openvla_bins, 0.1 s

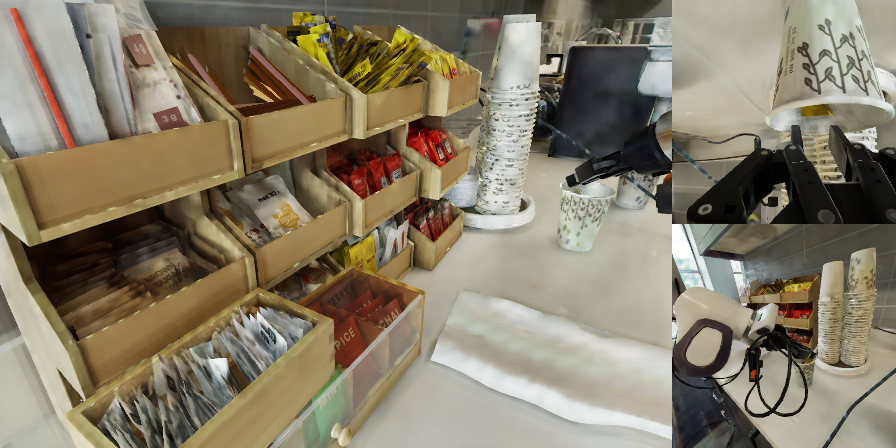R 449 -83 752, -28 22 93, -93 17 -32, 30. Camera 375, -2 -91 -42

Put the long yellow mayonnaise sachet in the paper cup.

129 115 120 126 128 127 88
